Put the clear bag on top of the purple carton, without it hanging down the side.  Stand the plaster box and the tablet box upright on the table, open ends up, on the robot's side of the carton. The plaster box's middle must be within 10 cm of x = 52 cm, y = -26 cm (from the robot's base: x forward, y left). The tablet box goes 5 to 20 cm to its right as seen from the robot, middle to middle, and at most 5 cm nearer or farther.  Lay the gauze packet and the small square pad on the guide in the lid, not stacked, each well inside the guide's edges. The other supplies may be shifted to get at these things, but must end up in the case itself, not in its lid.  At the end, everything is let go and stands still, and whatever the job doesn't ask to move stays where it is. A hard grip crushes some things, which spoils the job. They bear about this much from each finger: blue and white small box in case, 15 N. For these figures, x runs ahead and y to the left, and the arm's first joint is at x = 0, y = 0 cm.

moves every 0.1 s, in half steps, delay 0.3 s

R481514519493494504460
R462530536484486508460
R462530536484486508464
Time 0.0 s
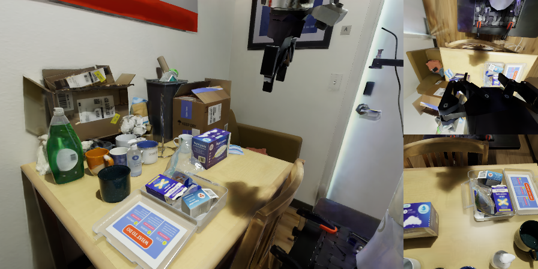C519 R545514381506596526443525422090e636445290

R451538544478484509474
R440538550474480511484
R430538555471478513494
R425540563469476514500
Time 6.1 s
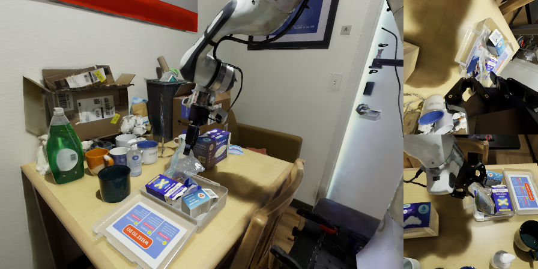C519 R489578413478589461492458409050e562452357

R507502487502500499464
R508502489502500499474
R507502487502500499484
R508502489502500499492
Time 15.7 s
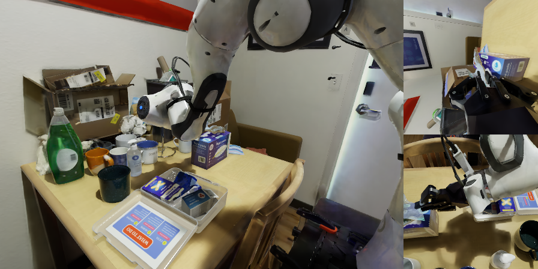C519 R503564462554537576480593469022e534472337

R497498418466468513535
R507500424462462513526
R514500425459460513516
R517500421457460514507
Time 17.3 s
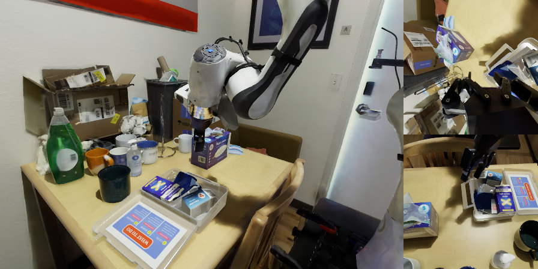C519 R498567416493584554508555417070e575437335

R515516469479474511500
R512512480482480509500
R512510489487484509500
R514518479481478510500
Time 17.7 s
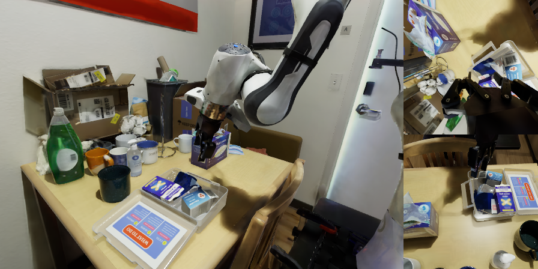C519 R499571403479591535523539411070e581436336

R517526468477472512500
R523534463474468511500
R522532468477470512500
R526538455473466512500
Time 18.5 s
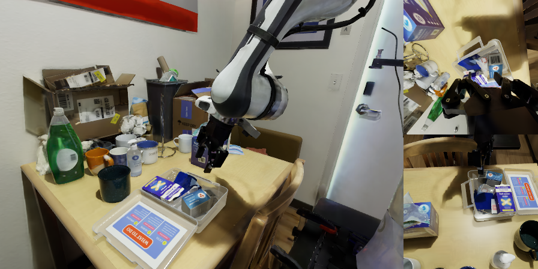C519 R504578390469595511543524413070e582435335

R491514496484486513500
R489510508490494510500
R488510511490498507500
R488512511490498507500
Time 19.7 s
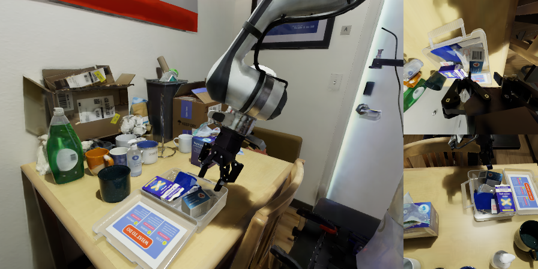C519 R507584376463592485563512423070e582435336

R486510530496508505500
R488510529497508504500
R491510521499506503500
R495508512
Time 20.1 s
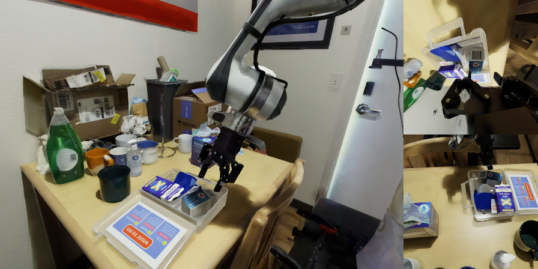C519 R506584377462591484562512422070e582436337

R497504504
hold
R502496499
R504494498
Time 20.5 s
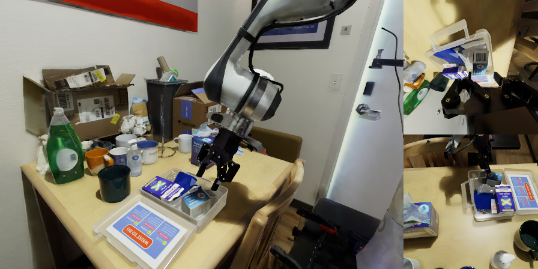C519 R505586380461591484559512420070e580437339

R504494498
R504494498
R504494498
R504494498
R504496498
R505496497
R507500496
R507500496
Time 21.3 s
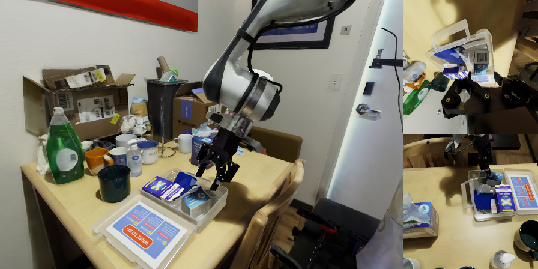C519 R504585380461591485559512421070e580437339

R505502497
hold
hold
hold
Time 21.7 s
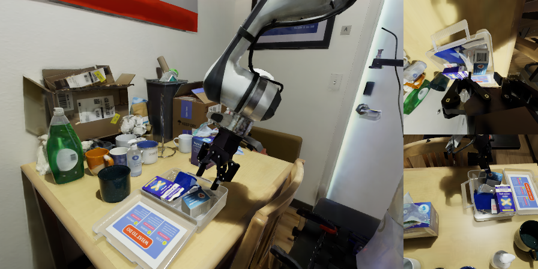C519 R505585380461591485560513421070e580437339

hold
R492520498
R486538496500498500500
R482556491
R477566492
R474558498
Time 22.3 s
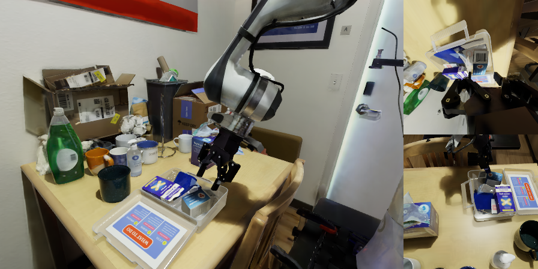C519 R505585379461591485559513420070e580437339

R470554503
R467548506
R467544506
R472536506
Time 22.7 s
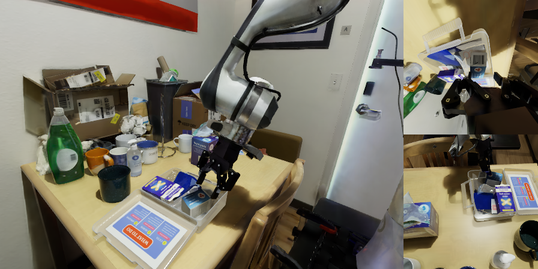C519 R505592377461591485560512421070e575439342

R473532505
R475532504
R474532502
R476534501
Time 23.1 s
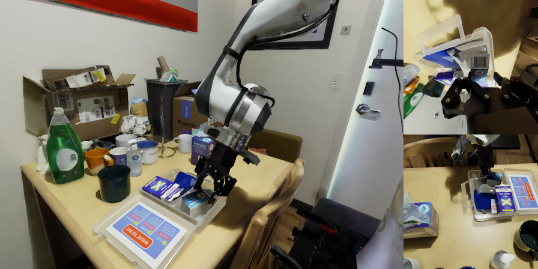C519 R503596377462591485560512421070e572441345

R478532501
R479528502
R478526505
R478520505499500503460
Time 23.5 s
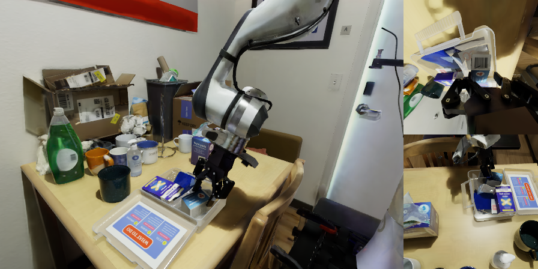C519 R502598377461591485560512421070e570443347

R480518506499500503460
R482518505499498503464
R484518504501498502474
R484516504501498502479
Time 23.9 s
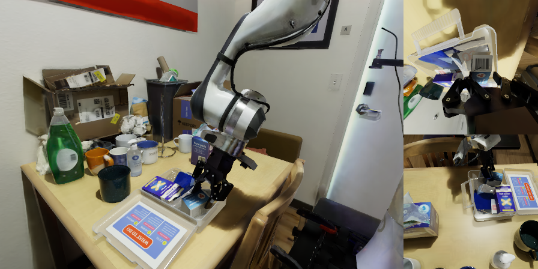C519 R502599377461591485560512421061e569444348

R484516504501498502479
R487516505498500501479
R491514505
R497514504
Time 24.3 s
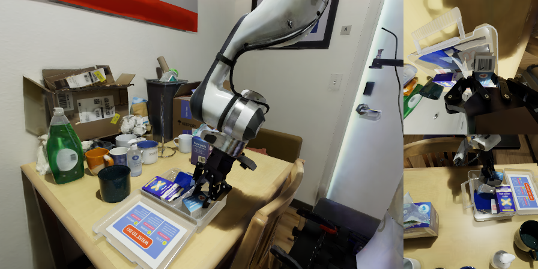C519 R501599377461591486560513421051e568444348

R501514502
R504512498
R504512498
R504512498
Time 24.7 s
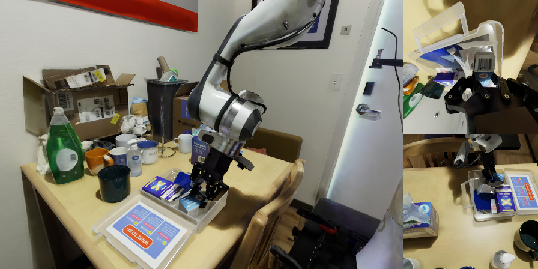C519 R499599377460590486560514421051e568445349

R504512498
R504512498
R504512498
R504512498
R504512498
R504512498
R504512498
R504512498
R504512498
R504512498
R504512498
R508480498
R511450499
R516414501
R523380501499500498490
R545380517506500490490
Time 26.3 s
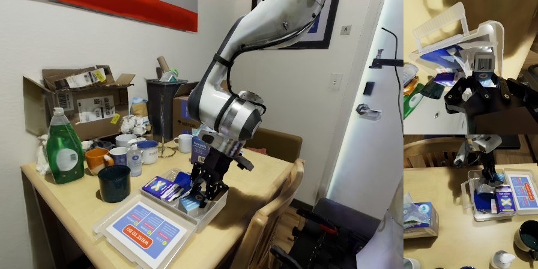C519 R499599378460591486560514421051e568444348

R564392532511500483490
R572416534513502477490
R578440540515502472490
R581456545515504469490
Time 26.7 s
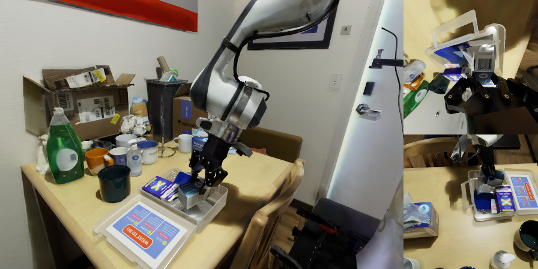C519 R500587384463592489561515423051e575440343

R576468546515504469490
R576470550517504468490
R577472556519504467490
R575470555519506467490
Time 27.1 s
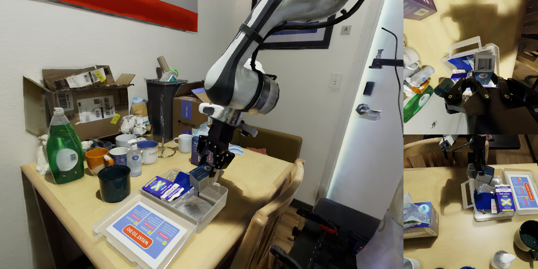C519 R508581394476597499564515424051e582436339

R576470562519506467490
R575472569521506466490
R571474569521506466490
R572478575522506465490
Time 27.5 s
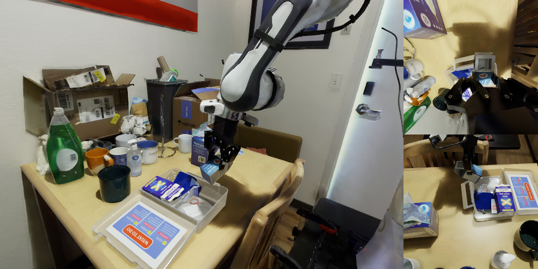C519 R515580402489599508566513426051e584436340

R571484578524508465490
R566490578525508466490
R568500582525506466490
R568506586527506465490
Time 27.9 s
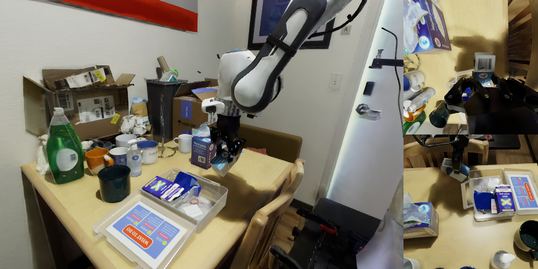C519 R524578412503598518568511428051e585436341

R567508584525506466490
R566512585527506465490
R564514586528506467490
R562516587530506466490
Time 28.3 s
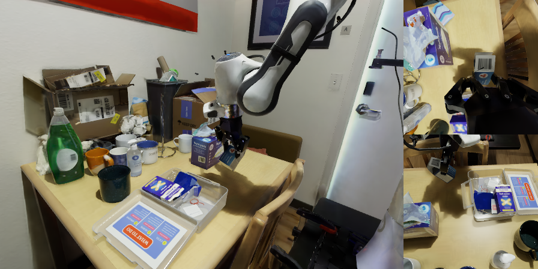C519 R534579425520593530570508429051e582438346

R560520588530506466490
R560522588530504466490
R558522589532504467490
R543512568525504475490
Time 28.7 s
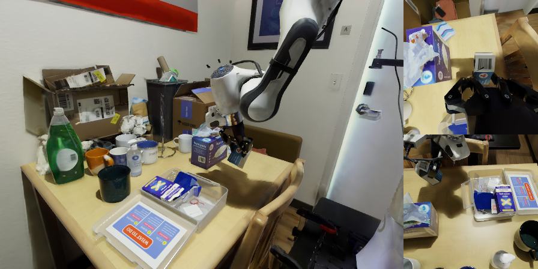C519 R542583436534586538570504429051e577442352

R542512571527504474490
R545510576529502473490
R552512586531502470490
R541506569526502477490
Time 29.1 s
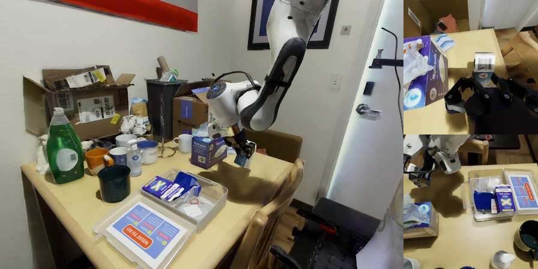C519 R549589445544577545570501429051e570448358

R541508573528502476490
R542508575530500475490
R544506579532500474490
R537504569529500478490
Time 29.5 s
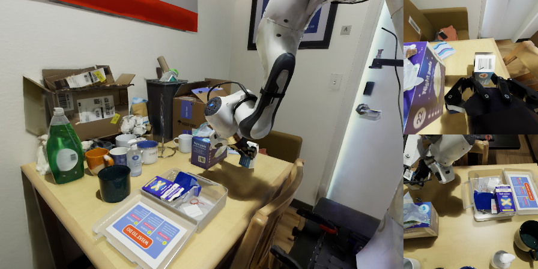C519 R556593453553568551570498429051e564455363

R526508557526500484490
R516508548523500488490
R512506539519498490490
R510502536519498492490
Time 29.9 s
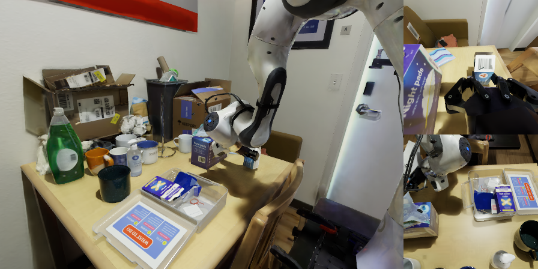C519 R562598460560558556570496429051e559462367

R509496529515498494490
R510496524514500497490
R508500519512500498490
R508506516511500499490
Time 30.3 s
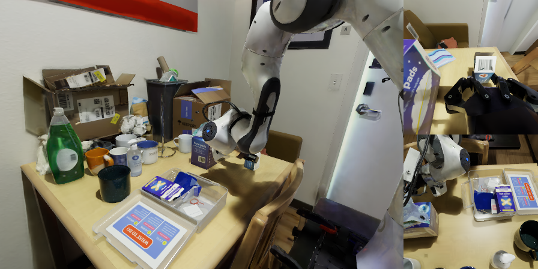C519 R562601463561554558570496429051e556466369

R507510514511498499490
R507514512511498499490
R507518512509498500490
R507520512509498500490
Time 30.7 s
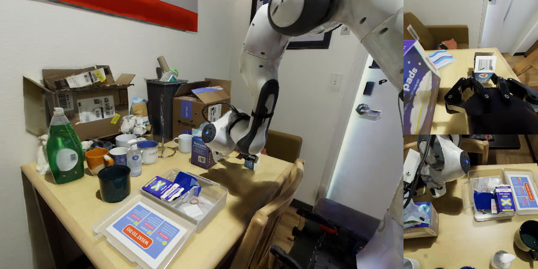C519 R563601464562552558570496429051e555468370

R507520512507498501490
R507520512508498502532
R507520512508498502532
R507520512508498502532
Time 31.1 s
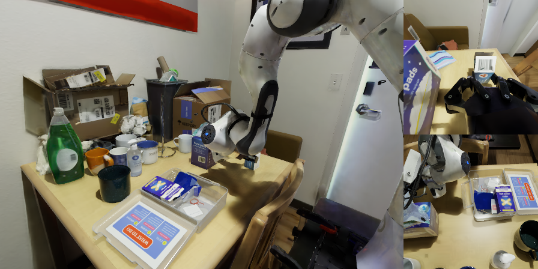C519 R563601464563551559570496429051e555468370

R506506515510500502523
R502490517510500502513
R499480514505500502500
R498478508
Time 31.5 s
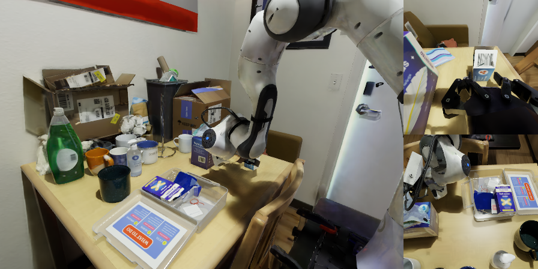C519 R563606464562551559570496429075e554470371

R498482501
R499488494
R500490491
R503494489
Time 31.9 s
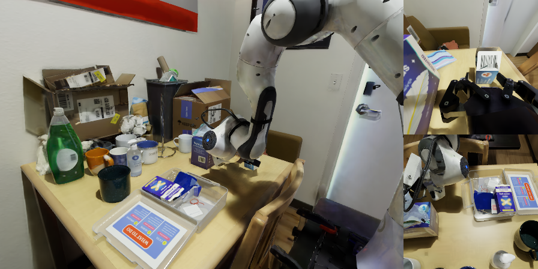C519 R563605467562550561570499429083e553472371

R505496488
R505498488
R504498491
R502498495
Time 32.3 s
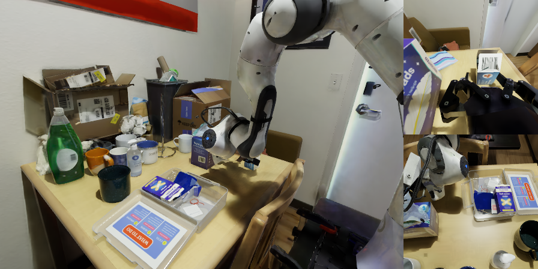C519 R563604467562550561570500429083e553471371

hold
hold
hold
hold
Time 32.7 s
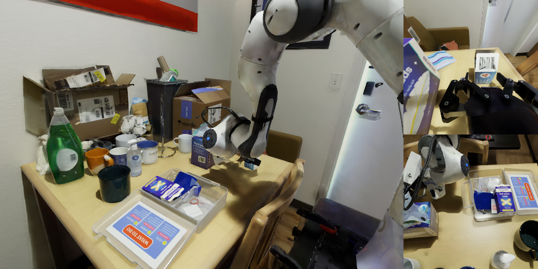C519 R564604466562550561570499429083e554470370

hold
R487490489
R475480475
R463468461
R458458450
R449444439
R445432430
R440428425499512514500
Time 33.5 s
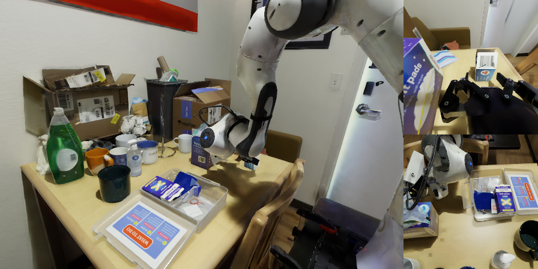C519 R560602463561550562571499430083e554468368

R439430424498520526500
R444436428497526538500
R449440434497530542500
R451446438498532547500
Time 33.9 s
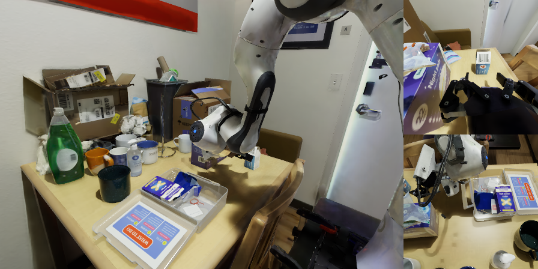C519 R549593455560551562571502429083e554462362

R449454439499534550500
R448460440499534553500
R446464440499534553500
R443468440499534553500
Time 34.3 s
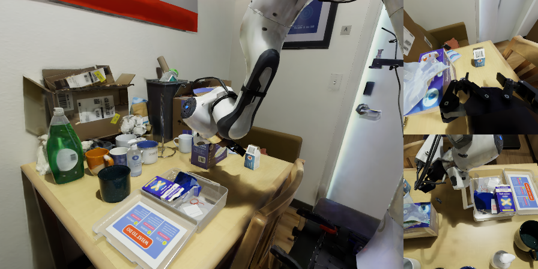C519 R540583446557562554561513422083e560453356

R441470441500534555500
R438474438498534556500
R437478436498534556500
R434482435497536554500
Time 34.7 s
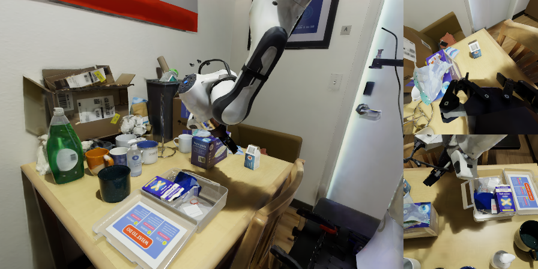C519 R531577438547574547545526414083e567446351

R432488436499536553500
R429496434499536553500
R427502435499536553500
R450504452497528538500
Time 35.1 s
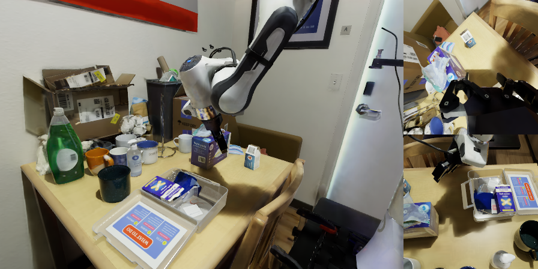C519 R519573427532586540522535409083e573441346

R448508453497528538500
R442512450496528540500
R448514457498524535500
R444518450498526535500
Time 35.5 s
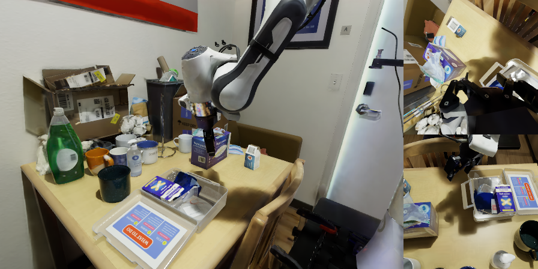C519 R511573420519591538506537407083e575439343

R438522447496528536500
R443520453497524533500
R438524451498526535500
R433528450499526537500
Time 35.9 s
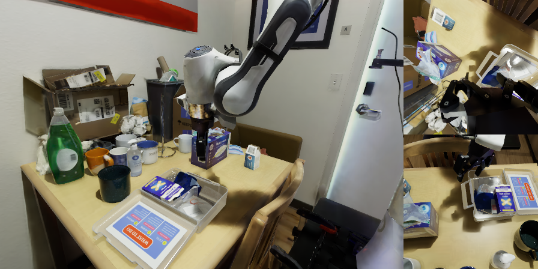C519 R503575413508593536491537407083e575439342

R439530458499524532500
R436536457497524533500
R430538458498526535500
R437536466499524532500
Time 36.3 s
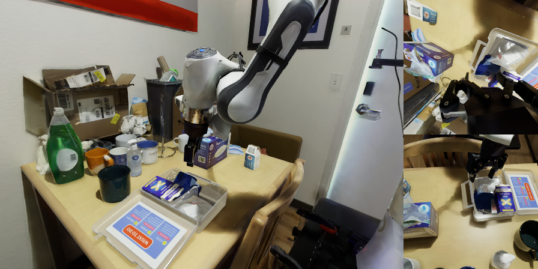C519 R493577403494593535474533409083e574439342

R439536467498524530500
R442534472497522529500
R441530479499520528500
R443526487499518523500
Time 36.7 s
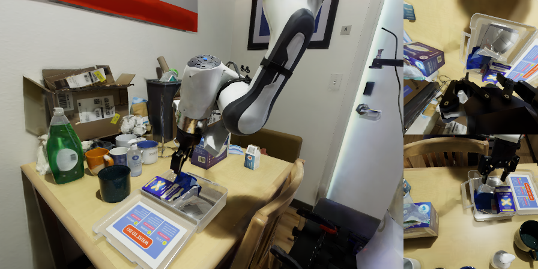C519 R485581395483592536461527412083e570441341

R452522498500514518500
R456520503501512515500
R458518506500512513500
R461518507499510512500
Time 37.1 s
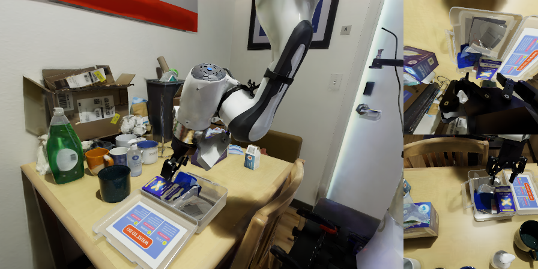C519 R481583389476590536453522414083e566442340

R463518506499510512500
R464518505501508511500
R464518505501508511500
R464516505501508511500
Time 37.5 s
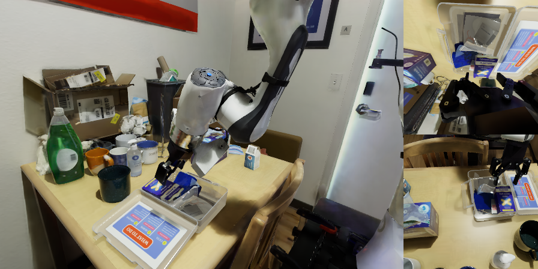C519 R478584387473589537449519416083e563444339

R469516510499506507500
R473514512498506505500
R479512516500504504500
R479512516
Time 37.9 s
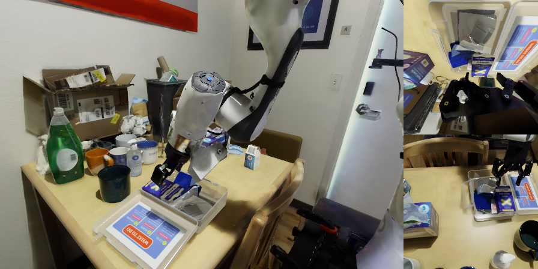C519 R476585386470587538446518418083e561445338

R481512515
R481512515
R482510514
R487510509
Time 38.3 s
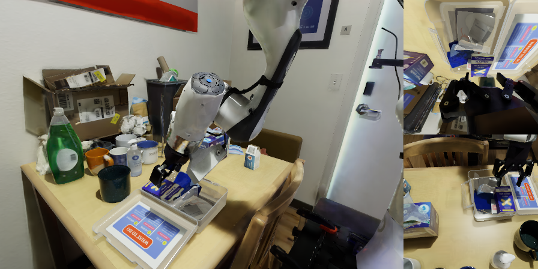C519 R475585386470587539445517418083e560445338

R493506504
hold
hold
R504494498
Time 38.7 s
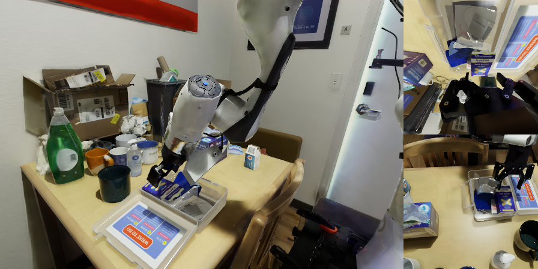C519 R473587387469587539444517419083e558447338

R504494500
R504494500
R504494498
R504494498
R504494498
R504494498
R504496498
R505498497
R505500497
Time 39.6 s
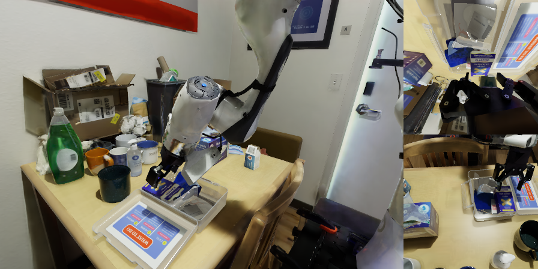C519 R472587388469587539444516419083e557448338

R505502497
R506502499
R504500500
hold
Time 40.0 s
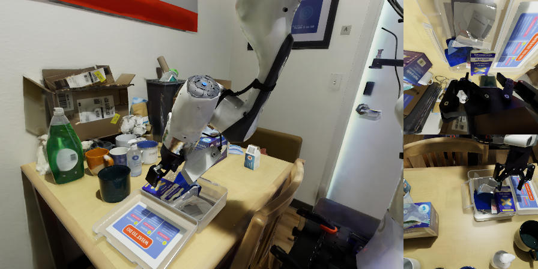C519 R472587388469587539444516419083e557447338

hold
hold
hold
hold
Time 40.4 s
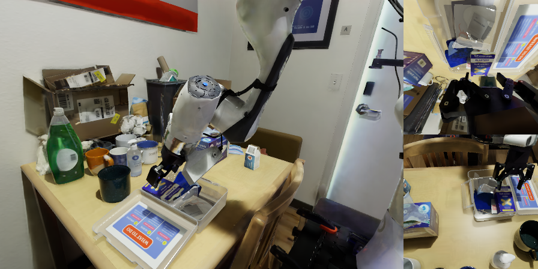C519 R472587387469587539444516419083e557447338

hold
R493522508497502495500
R489540513495504491500
R486550516494504492500
R486558516495504491500
R480558517497502495500
R475552518
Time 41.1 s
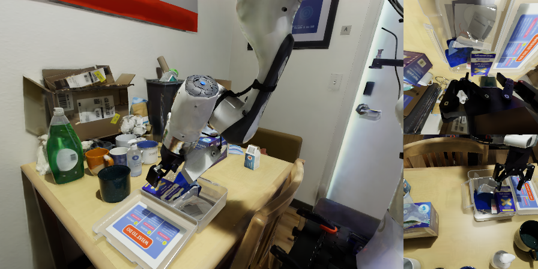C519 R472588388470588538444516419083e557448339

R473544517
R472540515
R473536514
R473536514
